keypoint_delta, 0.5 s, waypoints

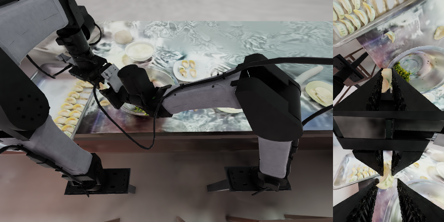R -216 379 341, -84 28 46, 48 0 88, 41. L -243 373 354, -1 100 -1, 46 2 89, 19. Camera 541, 1 84 54, 100 -1 0

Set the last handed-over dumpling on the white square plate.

R494500488510497527508502503 L500500500498500495502500503
